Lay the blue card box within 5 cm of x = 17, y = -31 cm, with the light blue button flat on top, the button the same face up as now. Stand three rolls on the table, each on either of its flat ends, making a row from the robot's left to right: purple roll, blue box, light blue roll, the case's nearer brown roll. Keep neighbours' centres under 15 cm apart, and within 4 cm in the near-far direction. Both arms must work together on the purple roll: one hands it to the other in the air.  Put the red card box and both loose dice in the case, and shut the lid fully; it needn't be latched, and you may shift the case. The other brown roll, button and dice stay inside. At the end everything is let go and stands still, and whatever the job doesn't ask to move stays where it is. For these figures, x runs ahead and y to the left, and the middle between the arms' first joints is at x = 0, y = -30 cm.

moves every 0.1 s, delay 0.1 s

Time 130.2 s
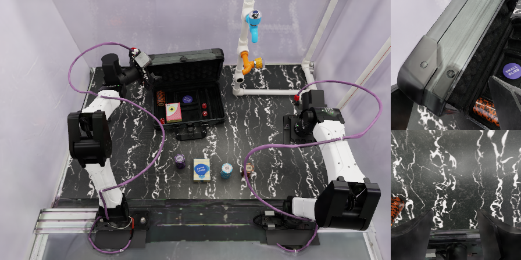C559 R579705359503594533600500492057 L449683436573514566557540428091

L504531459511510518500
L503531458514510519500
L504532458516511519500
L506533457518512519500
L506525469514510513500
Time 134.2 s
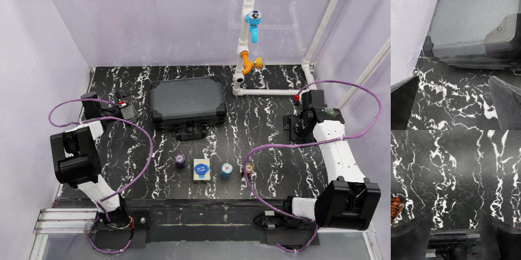C559 R579705359503594533600500492057 L432704405580522555531564429092

L500502499
L500502499
L500502499
L500502499
hold
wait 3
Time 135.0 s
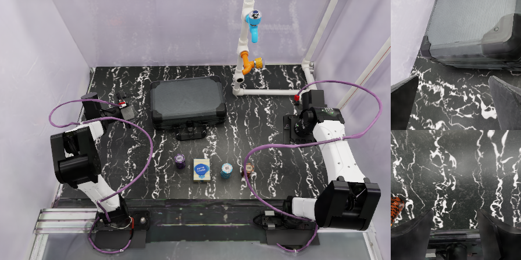C559 R579705359503594533600500492057 L432705405581522555531563429092

hold
hold
hold
hold
hold
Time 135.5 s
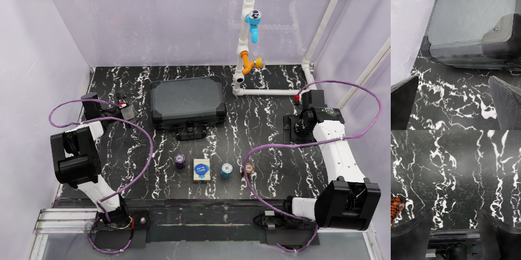C559 R579705359503594533600500492057 L432705405581522555531563429092

hold
hold
hold
hold
hold
